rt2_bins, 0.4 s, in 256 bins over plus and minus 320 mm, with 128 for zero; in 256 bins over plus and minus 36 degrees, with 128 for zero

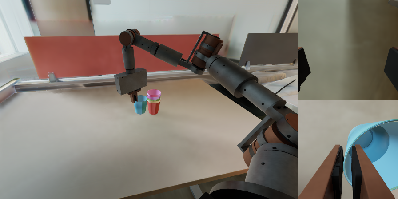R 673 -349 130, -2 -6 -100, 1 -100 6, 7. L 440 501 -473, 40 9 -91, 1 -100 -9, 72. Base. Head -36 29. Camera 129 -41 476, 70 -52 -49, -59 -81 0

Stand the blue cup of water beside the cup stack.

0 139 130 122 126 130 137 255 128 128 128 128 128 128 2 128 128 128 128 128
